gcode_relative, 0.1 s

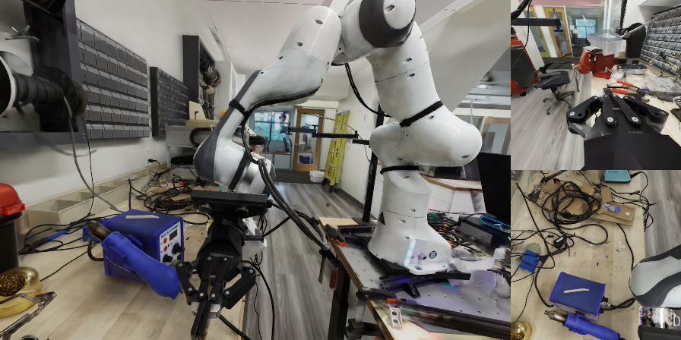R 479 355 117, 3 97 -26, 100 -3 0, 4. Camera 417 566 361, 2 -98 -19, -100 -3 5

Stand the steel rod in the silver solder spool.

G91 G1 X-0.2 Y-0.2 Z-5.0 A0.0 B0.0 C0.0 S0.0
